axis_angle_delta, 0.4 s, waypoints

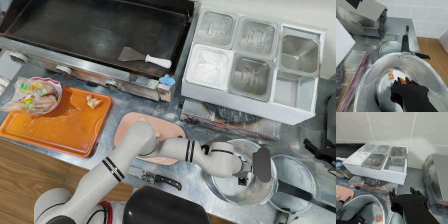R 409 -407 310, 71 22 -67, 29 -96 0, 62. L 267 -262 139, 6 -52 -85, -99 -12 1, 22. Camera 146 20 901, 34 11 -93, 31 -95 0

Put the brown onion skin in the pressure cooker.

right position: 0.0 0.0 0.0; gripper: 6.3
left position: -2.2 -3.0 -5.2; rotation: -0.41 -0.02 -0.91 10.1; gripper: 1.6
